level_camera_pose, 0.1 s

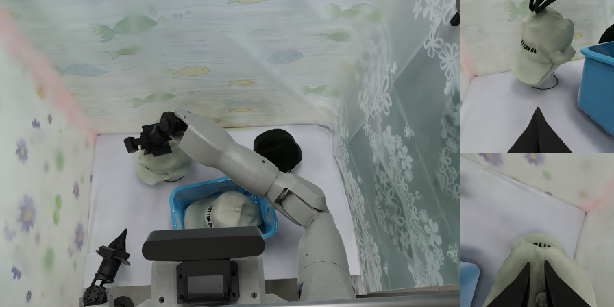R -268 1139 449, -57 82 -9, -39 -17 90, 16. L -340 1253 206, 30 12 95, 95 1 -30, 0. Camera 1408, 0 93 36, 100 0 0
R433785362443582491461483590016 L415813302530512595595501470000

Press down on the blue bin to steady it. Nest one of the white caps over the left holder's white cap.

R434786363444582492460482590000 L415813302529512595596500471000
